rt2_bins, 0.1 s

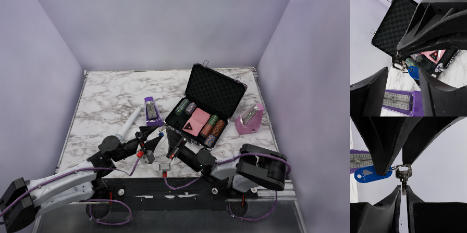R 205 -10 223, 57 79 21, -20 -11 97, 7. L 200 29 221, 39 -92 -1, -60 -24 -77, 46. Camera -124 -47 905, 50 1 -86, -2 -100 -2

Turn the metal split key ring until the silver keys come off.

0 128 128 128 128 128 128 255 128 128 129 128 125 129 116
